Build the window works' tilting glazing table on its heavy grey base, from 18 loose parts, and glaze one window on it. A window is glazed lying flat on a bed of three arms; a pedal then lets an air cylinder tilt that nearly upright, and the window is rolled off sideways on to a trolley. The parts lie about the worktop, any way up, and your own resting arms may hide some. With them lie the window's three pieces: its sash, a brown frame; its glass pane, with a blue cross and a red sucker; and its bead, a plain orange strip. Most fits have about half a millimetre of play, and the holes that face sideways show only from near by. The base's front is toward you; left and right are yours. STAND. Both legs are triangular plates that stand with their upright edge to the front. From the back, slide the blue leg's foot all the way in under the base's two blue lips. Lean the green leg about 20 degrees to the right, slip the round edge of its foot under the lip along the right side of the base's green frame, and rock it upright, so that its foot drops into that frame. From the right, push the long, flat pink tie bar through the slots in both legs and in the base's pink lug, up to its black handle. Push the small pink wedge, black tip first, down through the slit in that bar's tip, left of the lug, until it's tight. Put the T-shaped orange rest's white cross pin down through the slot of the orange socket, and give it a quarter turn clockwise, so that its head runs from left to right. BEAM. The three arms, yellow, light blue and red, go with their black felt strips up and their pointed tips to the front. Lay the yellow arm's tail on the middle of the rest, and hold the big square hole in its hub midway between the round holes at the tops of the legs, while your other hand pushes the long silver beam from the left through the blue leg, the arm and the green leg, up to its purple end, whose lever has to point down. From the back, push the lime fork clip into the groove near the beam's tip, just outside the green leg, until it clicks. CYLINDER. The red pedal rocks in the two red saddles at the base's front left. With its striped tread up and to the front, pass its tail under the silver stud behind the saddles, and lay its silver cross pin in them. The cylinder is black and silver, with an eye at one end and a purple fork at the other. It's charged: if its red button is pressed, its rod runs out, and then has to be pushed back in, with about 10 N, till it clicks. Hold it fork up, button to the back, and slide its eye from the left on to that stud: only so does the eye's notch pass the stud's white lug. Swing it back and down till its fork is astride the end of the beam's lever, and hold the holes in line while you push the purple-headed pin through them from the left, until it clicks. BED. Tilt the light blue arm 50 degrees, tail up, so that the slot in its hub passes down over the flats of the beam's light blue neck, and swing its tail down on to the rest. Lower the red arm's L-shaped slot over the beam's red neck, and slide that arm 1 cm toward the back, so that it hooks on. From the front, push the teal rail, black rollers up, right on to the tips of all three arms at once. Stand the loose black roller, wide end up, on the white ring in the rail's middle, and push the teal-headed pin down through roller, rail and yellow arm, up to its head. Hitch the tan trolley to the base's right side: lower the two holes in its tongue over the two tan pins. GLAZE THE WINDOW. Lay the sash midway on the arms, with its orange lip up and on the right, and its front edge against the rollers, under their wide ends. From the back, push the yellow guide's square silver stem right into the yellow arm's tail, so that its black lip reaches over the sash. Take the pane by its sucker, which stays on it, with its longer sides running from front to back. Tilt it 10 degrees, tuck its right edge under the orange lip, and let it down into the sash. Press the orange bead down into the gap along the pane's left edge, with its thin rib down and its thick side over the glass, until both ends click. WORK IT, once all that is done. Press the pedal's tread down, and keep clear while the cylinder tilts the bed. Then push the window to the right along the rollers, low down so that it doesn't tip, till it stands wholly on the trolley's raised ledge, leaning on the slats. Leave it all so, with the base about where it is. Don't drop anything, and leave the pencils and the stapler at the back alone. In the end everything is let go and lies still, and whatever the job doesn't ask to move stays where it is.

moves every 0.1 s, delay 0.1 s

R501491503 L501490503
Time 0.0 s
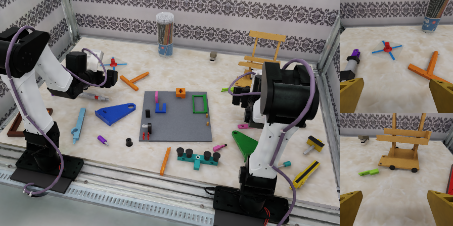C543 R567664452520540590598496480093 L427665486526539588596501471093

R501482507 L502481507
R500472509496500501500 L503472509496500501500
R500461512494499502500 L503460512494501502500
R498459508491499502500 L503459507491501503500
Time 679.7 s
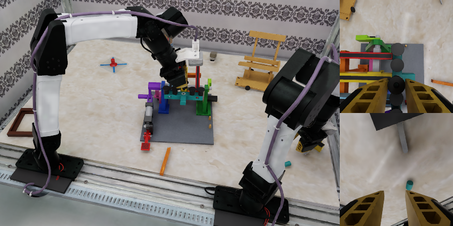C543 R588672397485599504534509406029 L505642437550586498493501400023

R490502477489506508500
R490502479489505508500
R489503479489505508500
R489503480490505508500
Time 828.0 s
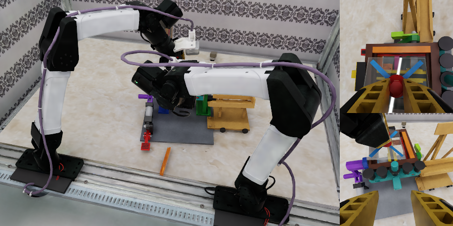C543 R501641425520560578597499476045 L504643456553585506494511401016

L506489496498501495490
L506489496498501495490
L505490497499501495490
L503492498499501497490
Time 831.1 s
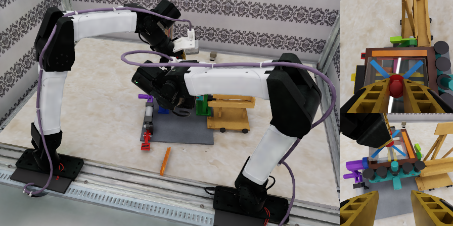C543 R501641425520560578597499476045 L505642456558581506494511401016

hold
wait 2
L500501498
L500501496499501501490
L500501495
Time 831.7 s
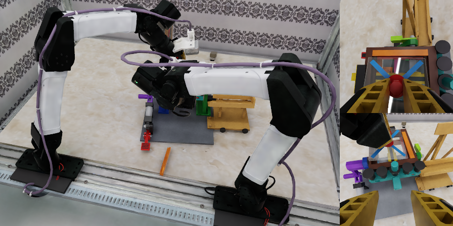C543 R501641425520560578597499476045 L505642456558581506494512401016

L500501494
L500501494
L500502494
L501501494
L501501495
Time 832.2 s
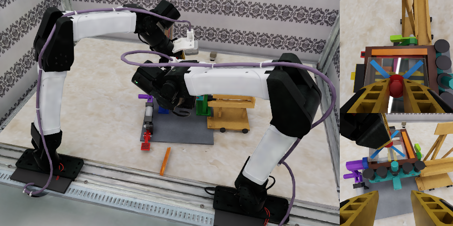C543 R501641425520560578597499476045 L505643455558582506494512401016

L501502496497501500490
L500502497496501501490
L500503497495501501490
L500503496494501501490
L500504496493501501490
L501504496492501501490
L501504497492501501490
L502505497491501501490
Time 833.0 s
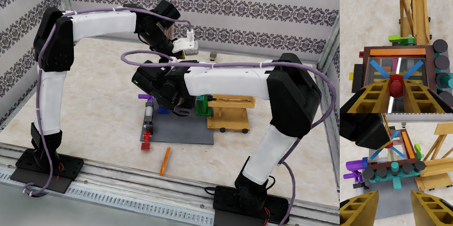C543 R501641425520560578597499476045 L505642455558581505494510401016

L501508498491501502490
L501511499490501502490
L500514501490500503490
L500517502490500503490
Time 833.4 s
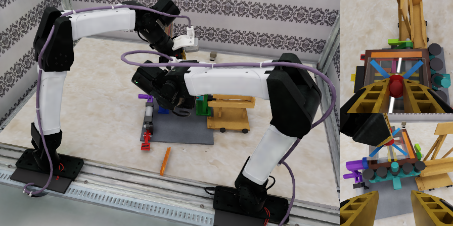C543 R501641425520560578597499476045 L505639454560580503493509401016

L500519502490500504490
L500519501491500504490
L501517500492500504490
L500517500492500503490
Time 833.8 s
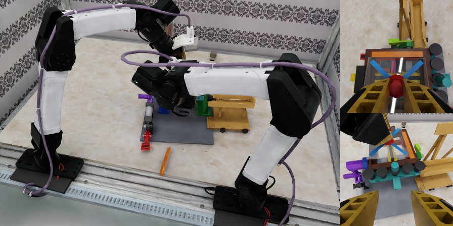C543 R501641425520560578597499476045 L505640455559581501493506400016

L501516500493500503490
L500515500494500503490
L499511500496500502490
L498507499498500502490
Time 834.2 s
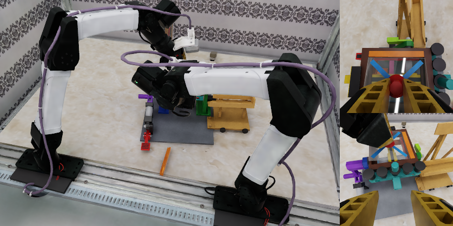C543 R501641425520560578597499476045 L505642455559581497493501400016

L498507499
L498506499
L498506499
L498506499
L498506499
L498506499
L498505499
L499505499
L499505500
L499505500
L499504501
L499504501
L499504501
L499503501
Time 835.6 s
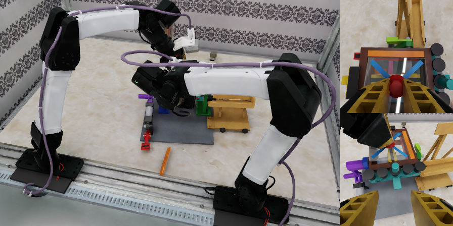C543 R501641425520560578597499476045 L506643455559581496493500400016

L499503500
L499503500
L499503501
L499503501
L499503501
L499503500
L499503500
L499503500
L499502501499499501490
L498500501498499501490
L499499500497500501490
L499497499496500501490
L499496499495500501490
L499495499496500501490
L499495500496500500490
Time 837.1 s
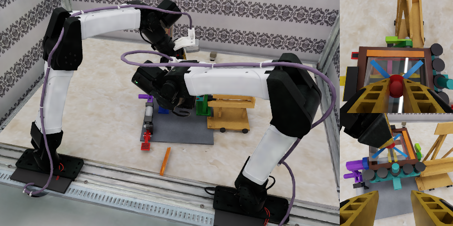C543 R501641425520560578597499476045 L506643455557582493493496400016

L499494500496500500490
L499494500496500500490
L499493500496500500490
L499493500497500499490
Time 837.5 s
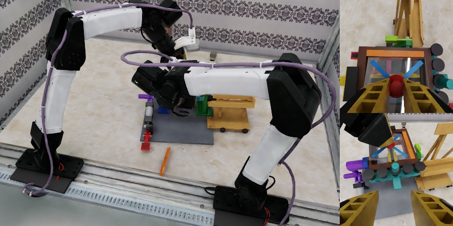C543 R501641425520560578597499476045 L506643455556582491493493400016

L499493500
L499493499
L499493499
L499493499
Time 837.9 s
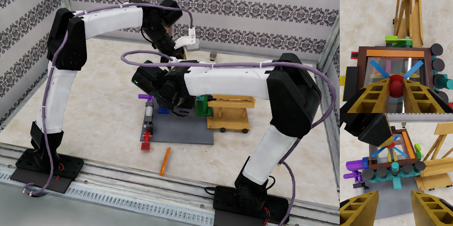C543 R501641425520560578597499476045 L506643455556582490493492401016

L499493499
L499494500
L499494500
L500494500
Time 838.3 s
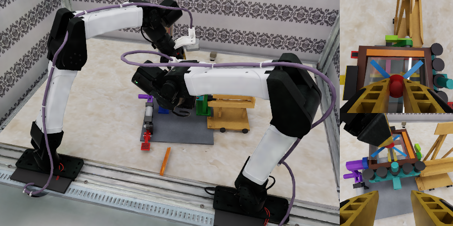C543 R501641425520560578597499476045 L505643455556582490494492401016

L501494500
L501494500
L502494500
L502494500
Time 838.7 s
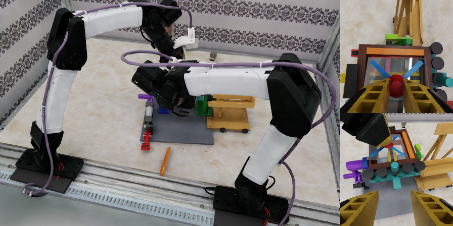C543 R501641425520560578597499476045 L505643455556582489494491401016

L503494500
L503495500
L503495500
L503495501
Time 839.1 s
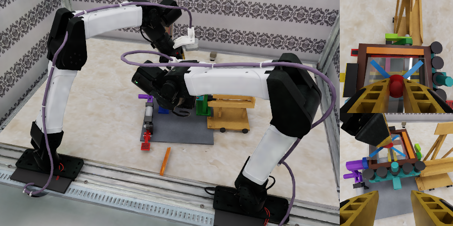C543 R501641425520560578597499476045 L505643455555583489494491401016

L503496501
L503496502500500499490
L502497502
L502497502
L502500502
L503500501
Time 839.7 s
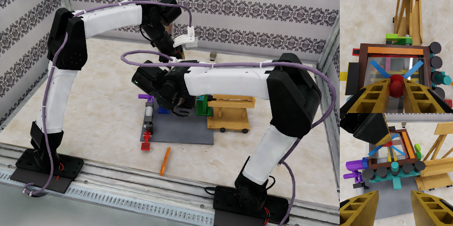C543 R501641425520560578597499476045 L504642456555583489494490401016

L503500501
L504500500
L504500499502501498490
L505500500503501498490
L505501501504501498490
L505501501505501498490
L505502500506501498490
L504502500506500498490
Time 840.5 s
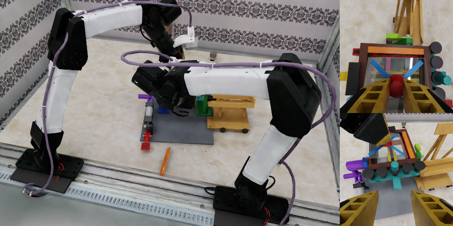C543 R501641425520560578597499476045 L504643456555583489494491401016

L503500501507500498490
L500500499507500499490
L500500498507500500490
L500500498507500500490
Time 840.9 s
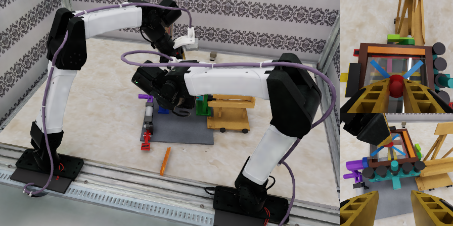C543 R501641425520560578597499476045 L505644456557582491494493400016

L500501498508500500490
L499501497508500500490
L499501497508500501490
L499501497507500501490
